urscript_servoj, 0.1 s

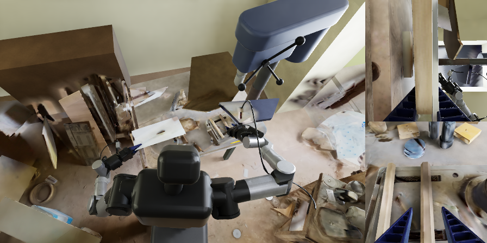R joints -40 -90 56 -99 -107 11 -112, 493 -340 87, 71 36 -60, 45 -89 0, 45. L joints 6 34 8 -74 137 71 115, 346 250 53, 66 -76 -1, 0 -1 100, 22. Camera -139 -45 1315, 47 2 -88, 3 -100 0
servoj([-0.6912, -1.5768, 0.9841, -1.7362, -1.8598, 0.1922, -1.9515]) # right
rq_move(144) # right
servoj([0.1021, 0.5943, 0.1337, -1.2984, 2.3825, 1.2343, 2.0009]) # left
rq_move(201) # left

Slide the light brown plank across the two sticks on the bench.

rq_move(142) # right
servoj([0.0867, 0.5790, 0.1262, -1.2533, 2.3794, 1.2457, 2.0285]) # left
rq_move(255) # left
